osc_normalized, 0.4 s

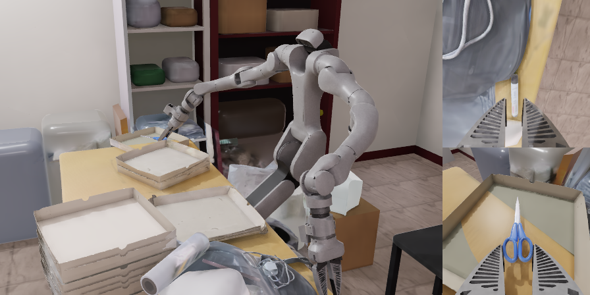R 451 -805 53, 43 -44 -79, -70 -71 1, 59. L 329 762 59, -3 30 -95, -99 -12 0, 32. Camera 1007 1685 919, -33 -88 -34, -94 35 0

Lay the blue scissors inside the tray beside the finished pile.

[0.003, 0.001, -0.168, 0.000, 0.000, 0.000, 0.70, 0.011, -0.012, -0.157, -0.003, 0.003, -0.002, 0.45]
